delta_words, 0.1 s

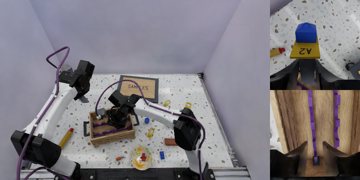R -89 761 351, -52 85 -8, -16 -1 99, 30. L -286 607 455, -54 69 47, 64 -3 77, 28. Camera 871, 2 78 62, 100 -2 0

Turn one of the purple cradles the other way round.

R left 2 up 2 near 3 ccw 1 close 1 L close 28
